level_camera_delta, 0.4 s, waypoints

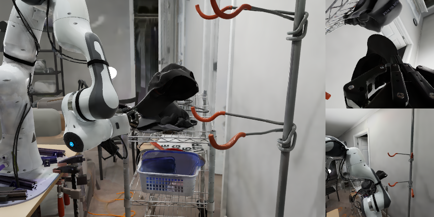R -105 283 1160, 44 -7 89, -76 -56 33, 4. Camera 417, 0 23 97, 100 0 0

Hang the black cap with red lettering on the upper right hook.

R506598395484478462496
